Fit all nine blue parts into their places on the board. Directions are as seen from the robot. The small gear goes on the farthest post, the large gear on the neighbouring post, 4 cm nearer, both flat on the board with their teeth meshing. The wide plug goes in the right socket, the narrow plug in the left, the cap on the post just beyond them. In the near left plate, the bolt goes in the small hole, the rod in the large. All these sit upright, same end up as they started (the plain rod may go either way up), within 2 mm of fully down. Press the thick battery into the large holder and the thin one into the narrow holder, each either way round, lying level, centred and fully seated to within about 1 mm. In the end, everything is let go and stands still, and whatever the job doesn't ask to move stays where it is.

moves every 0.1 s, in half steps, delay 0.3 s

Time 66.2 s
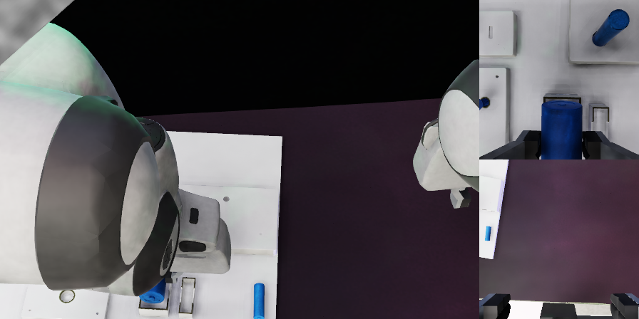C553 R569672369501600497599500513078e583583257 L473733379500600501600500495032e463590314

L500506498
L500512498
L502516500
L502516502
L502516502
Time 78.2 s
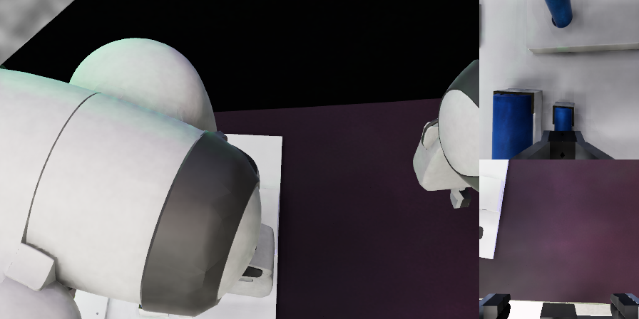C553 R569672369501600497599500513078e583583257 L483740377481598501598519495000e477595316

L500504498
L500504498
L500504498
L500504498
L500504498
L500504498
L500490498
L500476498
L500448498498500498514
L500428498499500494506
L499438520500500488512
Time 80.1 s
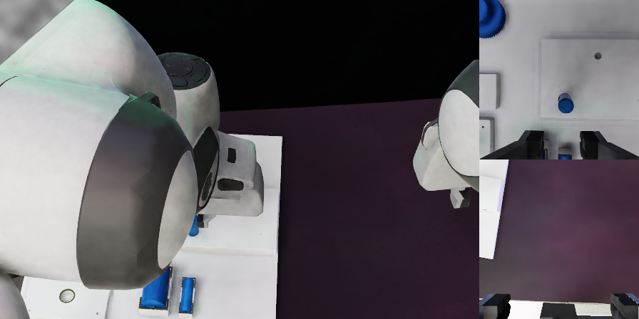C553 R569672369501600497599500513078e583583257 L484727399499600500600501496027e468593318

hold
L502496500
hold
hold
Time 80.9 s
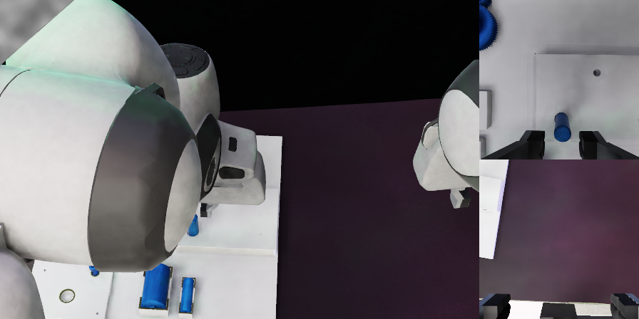C553 R569672369501600497599500513078e583583257 L484729402500600500600500495027e469597322

L500524500
L502536502
L501540504
L501532504
L500526504
L500514504
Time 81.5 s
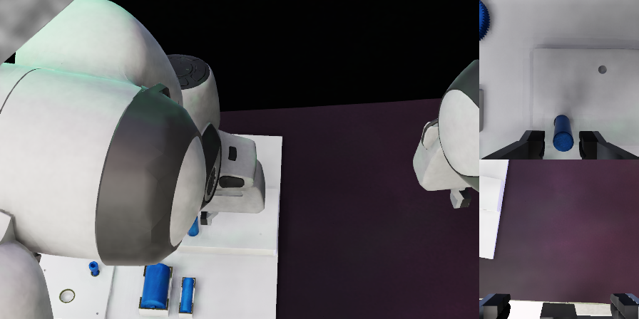C553 R569672369501600497599500513078e583583257 L484734402500600500600500495027e469599324

L501508504
L502502502502502500472
L502502502502502500472
L500502502500500500485
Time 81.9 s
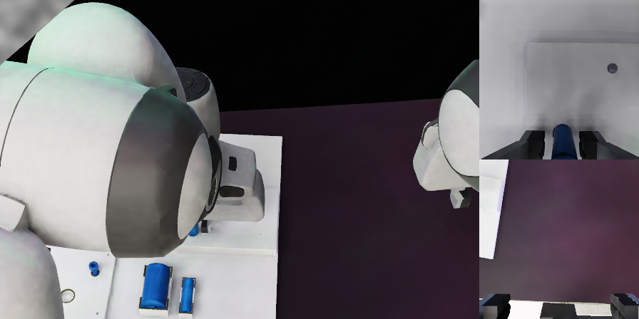C553 R569672369501600497599500513078e583583257 L484738402500600500600500495027e470601327

L500502500500500502485
L500502500500500502485
hold
hold
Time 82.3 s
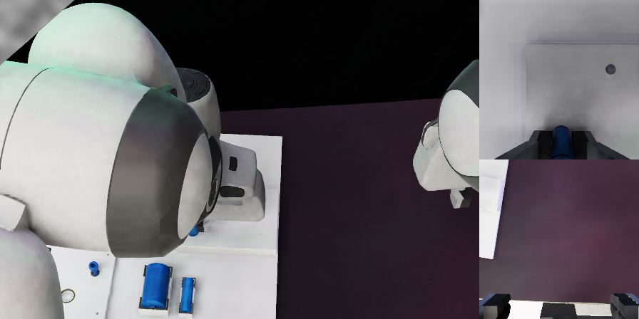C553 R569672369501600497599500513078e583583257 L484738402500600500600500495015e470601327

hold
L500488502
L500474502
L498446500
L495426495
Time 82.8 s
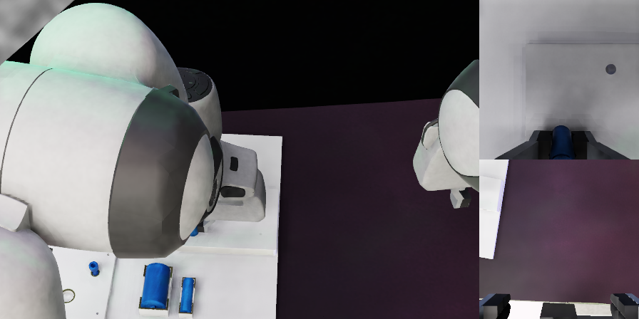C553 R569672369501600497599500513078e583583257 L484738402500600500600500495015e470600326

L467438478
L440462460
L405488440
L392492432
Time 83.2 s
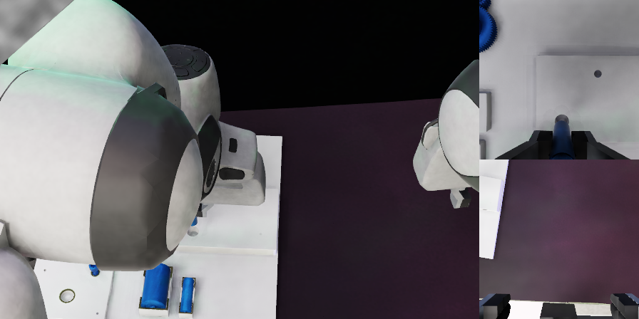C553 R569672369501600497599500513078e583583257 L482726401499600500600501495015e467595320

L386494425
L390494430
L407502440
L422510450
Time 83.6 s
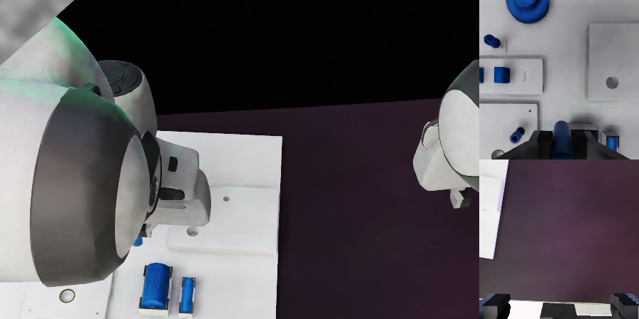C553 R569672369501600497599500513078e583583257 L460725388499600500600501495015e460588312

L457530470
L480546485
L498544500
L502528502
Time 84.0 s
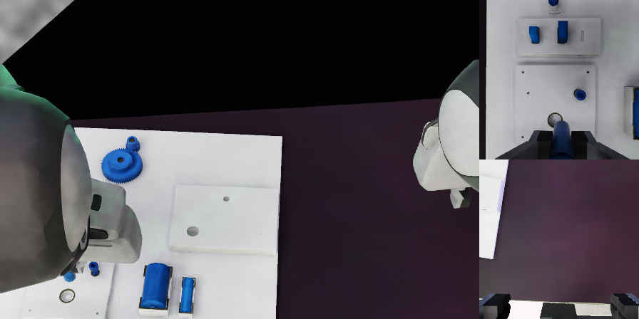C553 R569672369501600497599500513078e583583257 L443729377499600500600501495015e454587311

L501504504
hold
hold
hold
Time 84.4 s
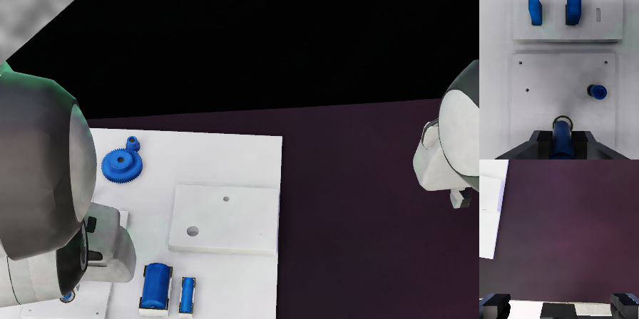C553 R569672369501600497599500513078e583583257 L443734377499600500600501495015e454590315

L502500500
L502502502
L500504502
L500506502
L500506500
L502506500
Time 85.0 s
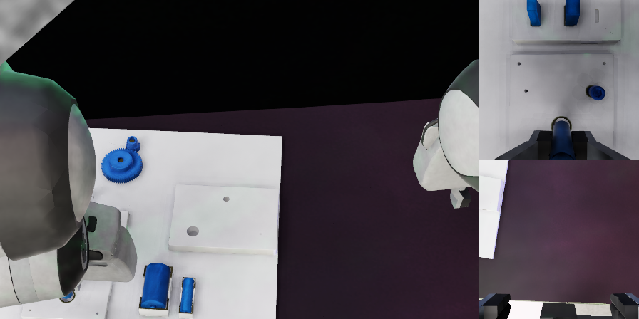C553 R569672369501600497599500513078e583583257 L443735377499600500600501495015e453590316

L500508500
L500512500
L500512500
L500512500
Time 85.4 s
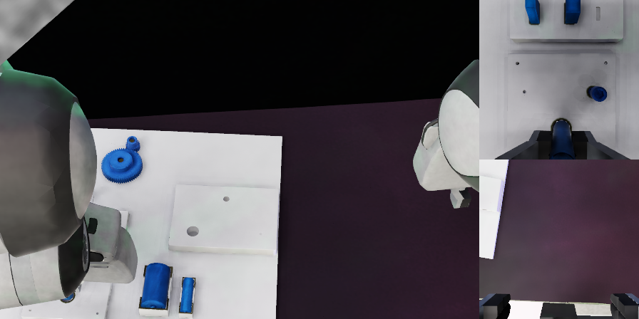C553 R569672369501600497599500513078e583583257 L443736377499600500600501495015e453591317

L500506502
hold
hold
hold
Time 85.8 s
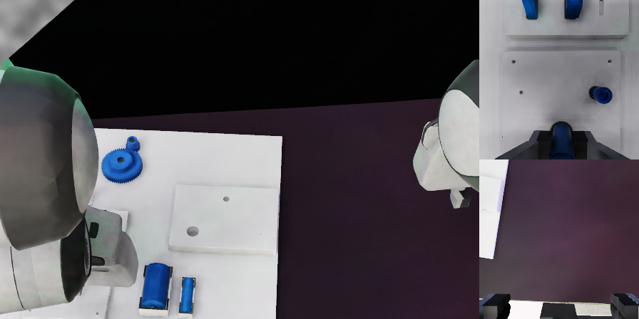C553 R569672369501600497599500513078e583583257 L443738377499600500600501495015e453592318

hold
L500500500500500498514
L500498500500500498509
L500486500500500500509
L500472500
L500438498
L500414496
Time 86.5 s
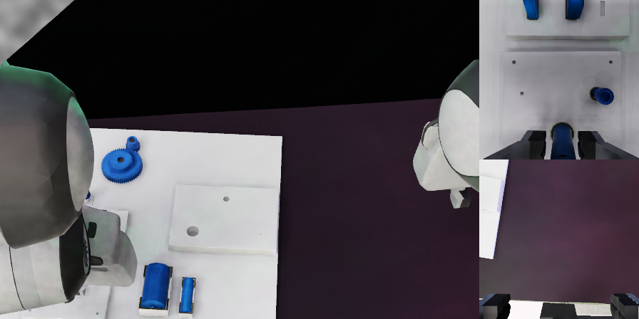C553 R569672369501600497599500513078e583583257 L443737377500600500600500495025e453591316

L501384494500500500521
L501372494498500500521
L499380492498498502531
L499396494498498502518
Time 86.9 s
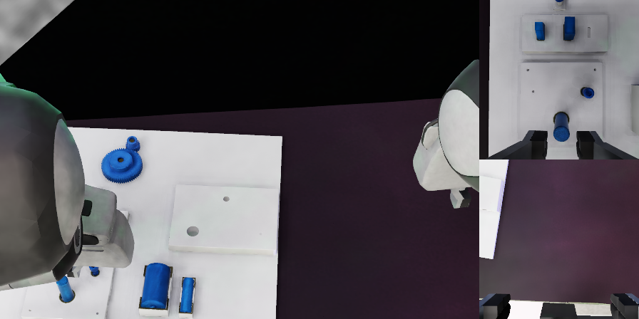C553 R569672369501600497599500513078e583583257 L443721378500600501600500494033e453584303

L508426501500500502524
L515442506500500500511
L548466520500500502508
L573482531
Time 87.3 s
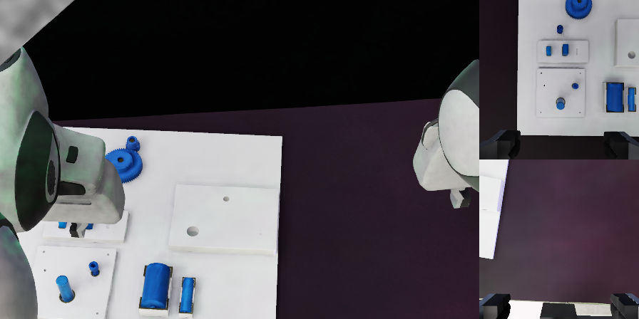C553 R569672369501600497599500513078e583583257 L443698378500600501600500495070e453578285

L576500534
L559510530
L528514516
L517514508
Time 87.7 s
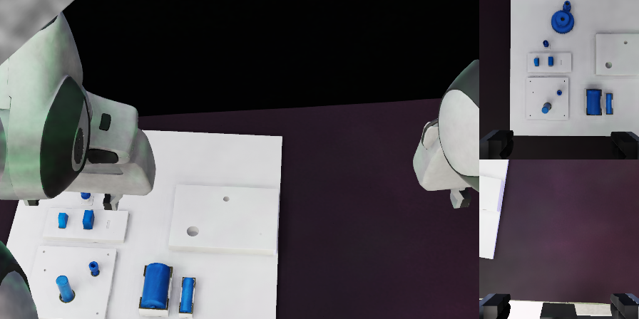C553 R569672369501600497599500513078e583583257 L458694384499600501600501494078e454578284

L504508500
hold
hold
hold
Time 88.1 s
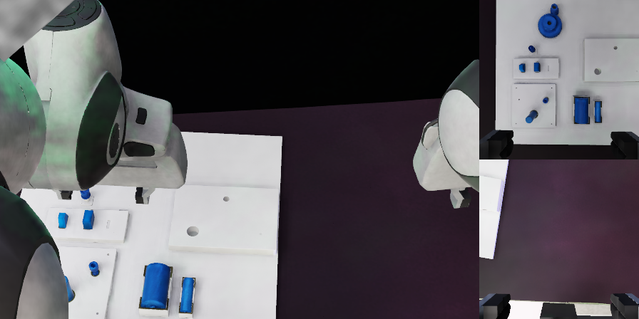C553 R569672369501600497599500513078e583583257 L461697386499600500600501495078e455579288

hold
hold
hold
hold
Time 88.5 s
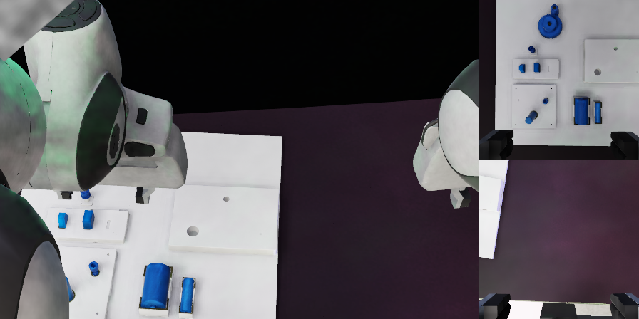C553 R569672369501600497599500513078e583583257 L461696386500600501600501495078e456579288

hold
hold
hold
hold
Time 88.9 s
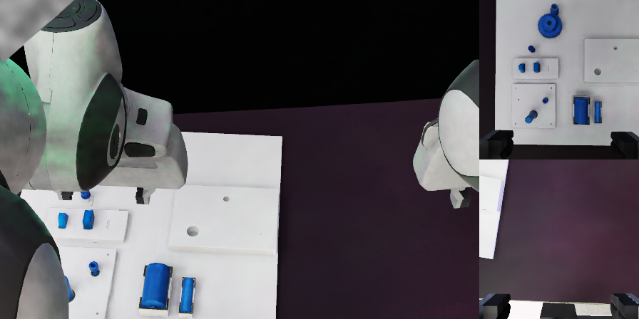C553 R569672369501600497599500513078e583583257 L461696386500600501600501495078e456579288

hold
hold
hold
hold
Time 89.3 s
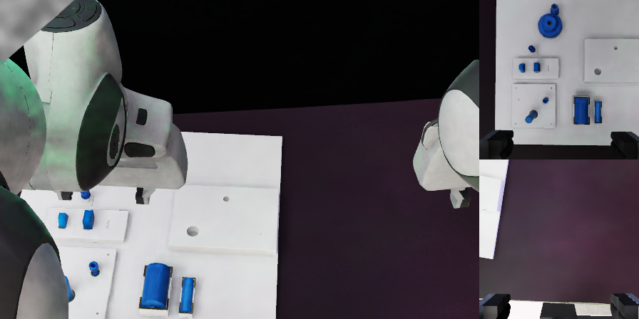C553 R569672369501600497599500513078e583583257 L461696386499600501600501495078e455579288

hold
hold
hold
hold
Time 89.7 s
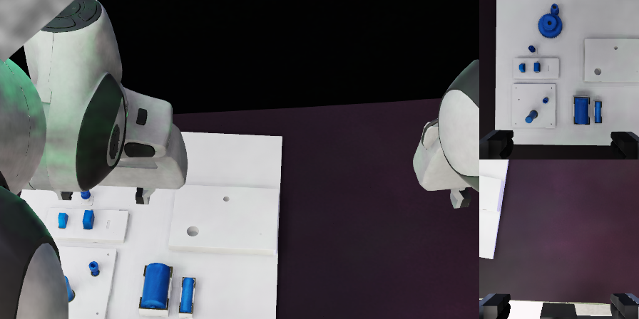C553 R569672369501600497599500513078e583583257 L461696386499600501600501495078e455579288

done
